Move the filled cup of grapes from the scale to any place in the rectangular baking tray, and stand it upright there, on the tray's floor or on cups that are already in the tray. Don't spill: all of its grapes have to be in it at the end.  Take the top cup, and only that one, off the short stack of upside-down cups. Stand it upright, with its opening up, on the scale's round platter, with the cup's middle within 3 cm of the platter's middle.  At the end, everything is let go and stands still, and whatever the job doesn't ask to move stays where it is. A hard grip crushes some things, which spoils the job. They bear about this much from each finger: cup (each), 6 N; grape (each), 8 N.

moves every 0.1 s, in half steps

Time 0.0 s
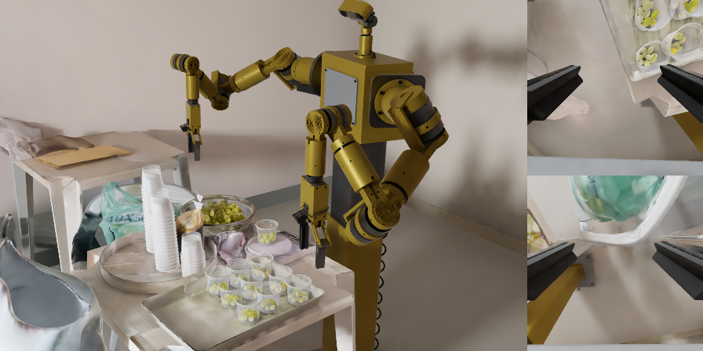C520 R430692809498600501467499594092e454640854 L532691593500600502467498594092e570644567

L496502505502504501500e498500499
L480502518502512505500e495496502
L465504543504522508500e488494504
L453508564507532509500e483492506
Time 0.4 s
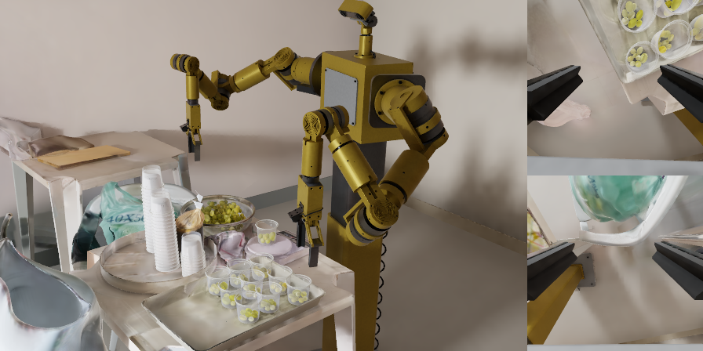C520 R430692809498600501467499594092e454640854 L528692600497600506479494598092e568644568

L444510582510542512500e480490508
L438512599512550515500e477490511
L436512611511554517500e472488513
L438514622511558521500e472486513
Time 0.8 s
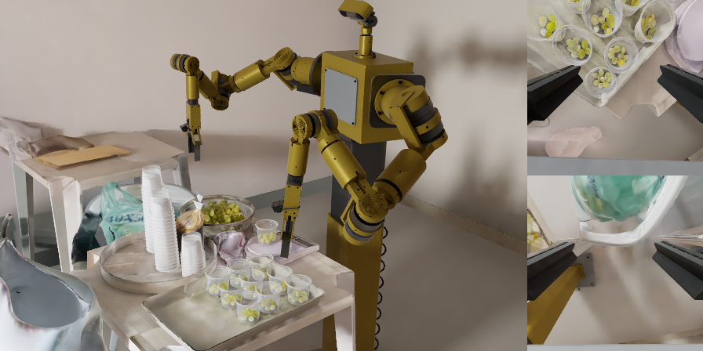C520 R430692809498600501467499594092e454640854 L515695624490598519520484597092e563642570

L444512629513562524500e474488514
L453512632513562524500e470486517
L459510634512562526500e468486518
L468510627510560525500e470486519
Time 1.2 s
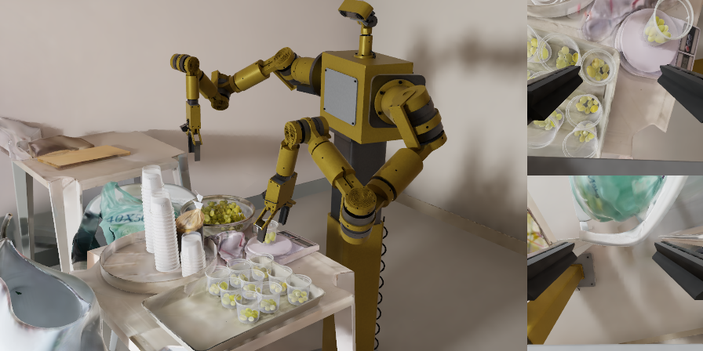C520 R430692809498600501467499594092e454640854 L505698654485592535566483573092e557639573

L477510621510556525500e472486517
L483508609510550525500e475486514
L490506596510544525500e480488514
L494504581507538522500e483490513
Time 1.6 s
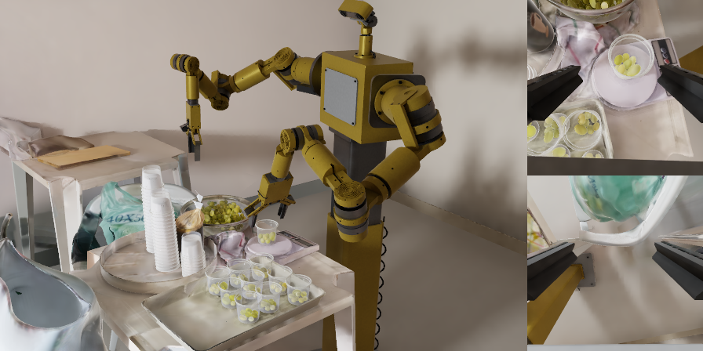C520 R430692809498600501467499594092e454640854 L502700677484586549590492542092e552637577

L498504563505532517500e483490511
L499500544505522515500e489492507
L498500523504512508500e495496502
L498500506e497498501
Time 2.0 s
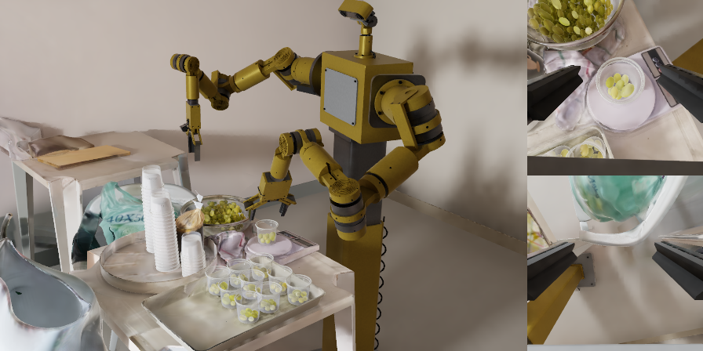C520 R430692809498600501467499594092e454640854 L502701686485583554596498529092e550636579

L496498499
L497498497
L496498499
L498496499
L499496497
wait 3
L499512502
L500524504
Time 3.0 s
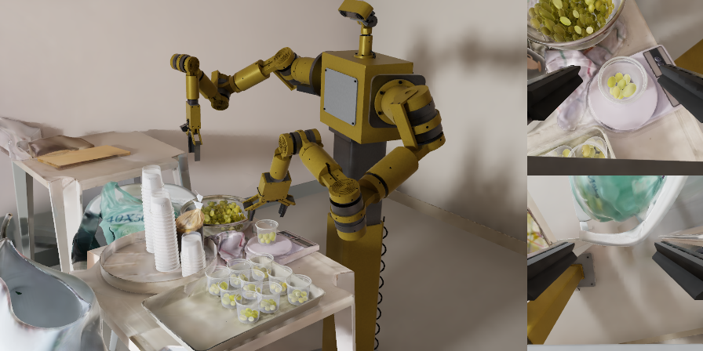C520 R430692809498600501467499594092e454640854 L501702686485583554596499529092e550637579

L502530505
L502530505
L502528505
L504526506e508528512
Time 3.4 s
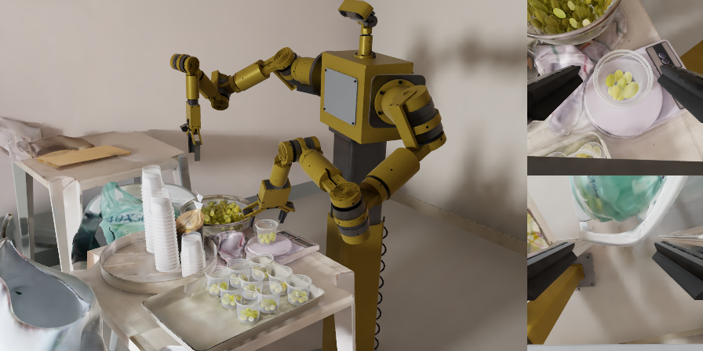C520 R430692809498600501467499594092e454640854 L501708687485583554596499529092e551640580

L502520505500500500490e507526511
L504514508500500500490
L501508503500500500483
L502502501500500500490
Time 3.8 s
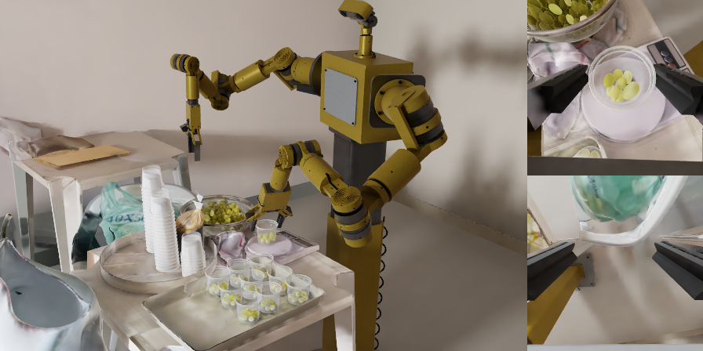C520 R430692809498600501467499594092e454640854 L501710688484583554596499529076e552643581

L502500501500500500494
hold
hold
hold
L500488500
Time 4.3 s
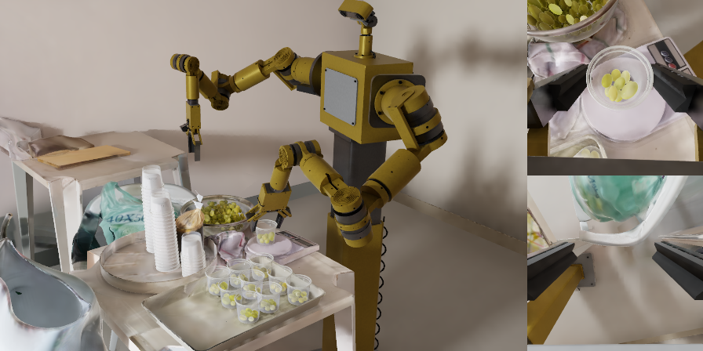C520 R430692809498600501467499594092e454640854 L501710688485583554596499528073e552643581

L500476500
L500472500
L498470499
L498470499
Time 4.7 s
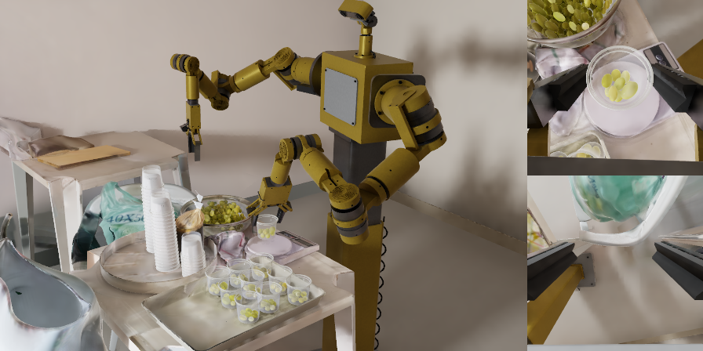C520 R430692809498600501467499594092e454640854 L502705688485583554596499528073e551640581

L497470501e493500508
L497470501e492502510
L498468506
L499480502
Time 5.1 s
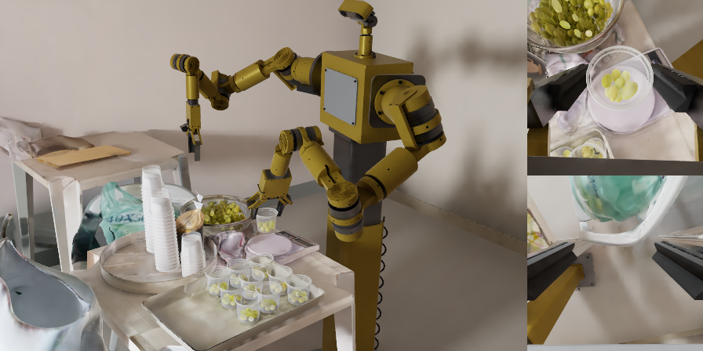C520 R430692809498600501467499594092e454640854 L502699688485583554596499528073e549640582

L497492501
hold
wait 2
L486500491500496500500e501498498
L447500459500484500500e508498490
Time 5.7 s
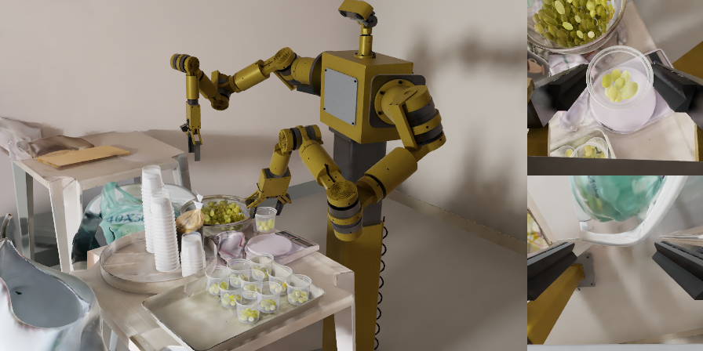C520 R430692809498600501467499594092e454640854 L499698686483583553595499531073e550639581

L398500413500472500500e516498480
L364502367499460502500e524496470
L352504324499450502500e530494464
L358506284500446500500e535494462
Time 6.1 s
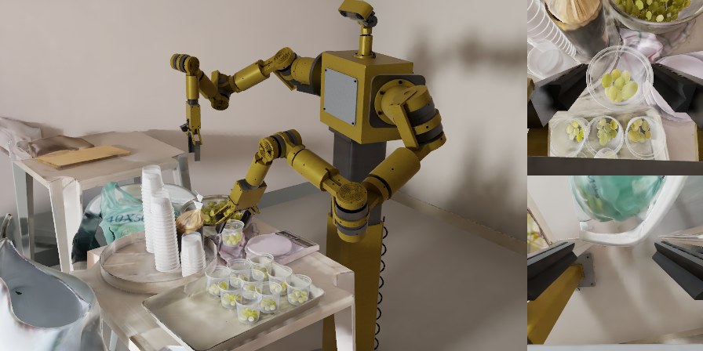C520 R430692809498600501467499594092e454640854 L471699656467583545581500558073e555638575

L379508257500446500500e538492461
L407510248500446500500e539492463
L441512256501448498500e538492467
L469510288501456496500e531492473
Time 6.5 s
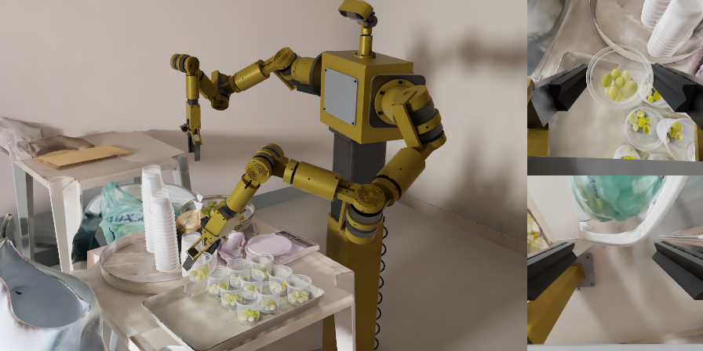C520 R430692809498600501467499594092e454640854 L453701605453583530554500584073e562637568

L490510336501468498500e524494481
L498506401500480500500e517498487
L501504462501492498500e506498496
L501500492
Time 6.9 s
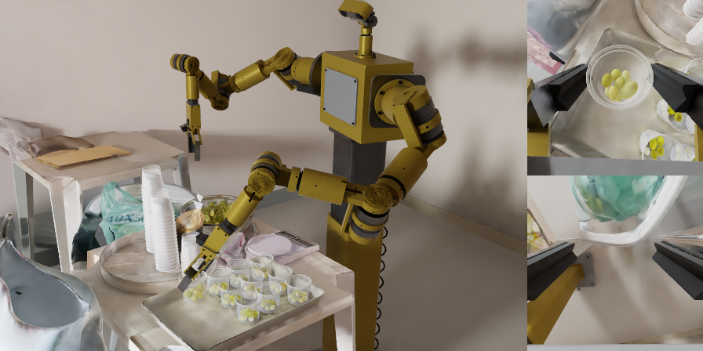C520 R430692809498600501467499594092e454640854 L452702587450583524543499590073e565636566

hold
hold
hold
L500512500
L500524500
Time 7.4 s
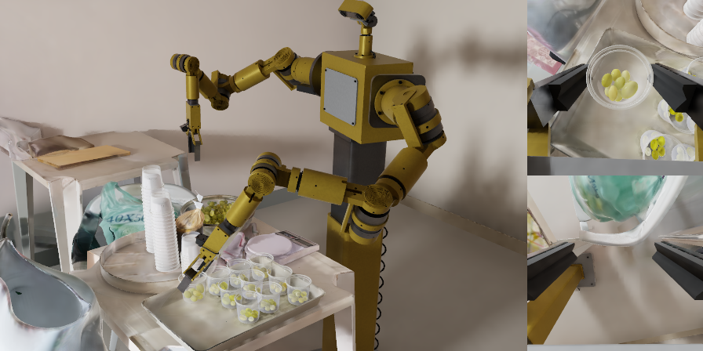C520 R430692809498600501467499594092e454640854 L452703586450583524543499590073e565636566

L502530501
L502532501
L502530501
L502530501
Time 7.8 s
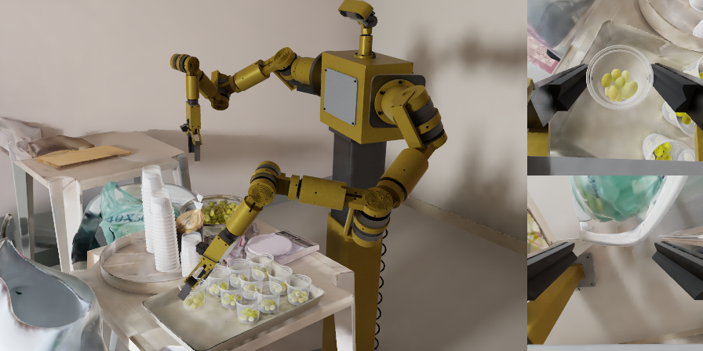C520 R430692809498600501467499594092e454640854 L452709586450583524543499591073e566638566

L502530501
L502530501
L502530501
L502530501
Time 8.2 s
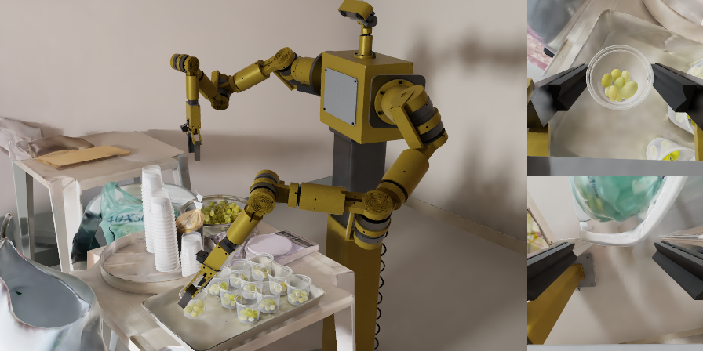C520 R430692809498600501467499594092e454640854 L451714586450583524543499591073e566641567

L502530501
L502530501
L502524501
L502516501
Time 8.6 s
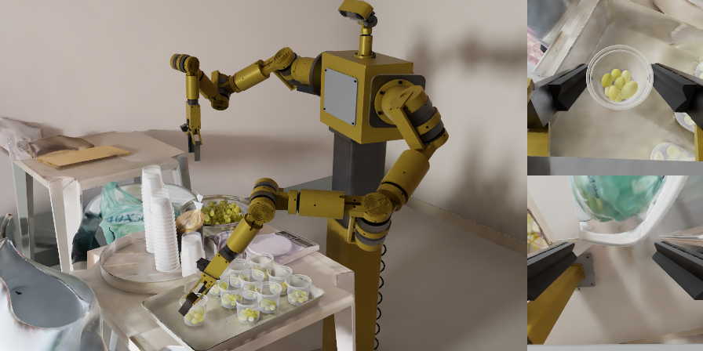C520 R430692809498600501467499594092e454640854 L452720586450583524542499591073e567642568

L502508501500500500519
L502502501500500500519
L500502500500500500513
hold
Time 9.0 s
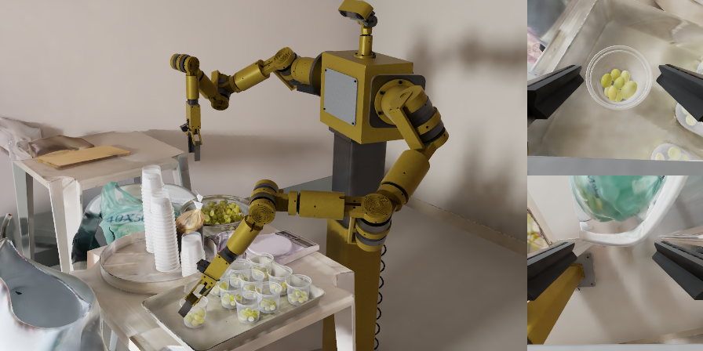C520 R430692809498600501467499594092e454640854 L452720586450583524542499591090e567643568

hold
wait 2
L503488499
L504476500
L503470497
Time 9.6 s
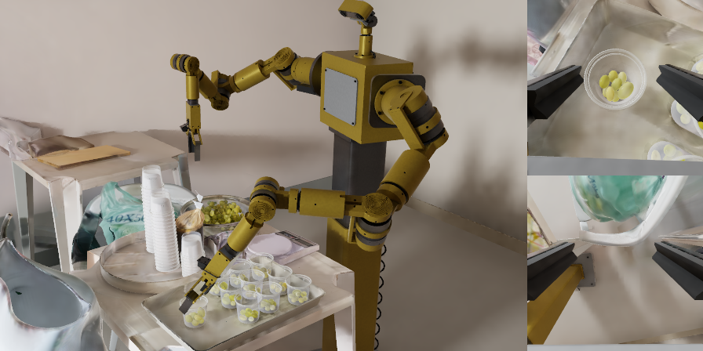C520 R430692809498600501467499594092e454640854 L452718587450583525543499590090e567642568

L502470494
L502472494
L503470497
L503470497
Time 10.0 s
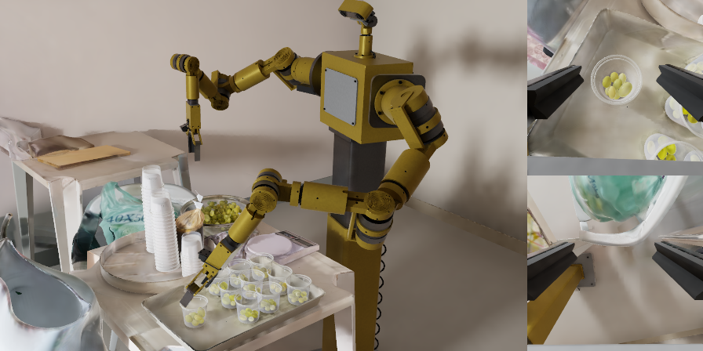C520 R430692809498600501467499594092e454640854 L453712587450583524543499590090e568640566

L501472496
L499472502505502508500
L497470508511506517500
L502476505513506517500
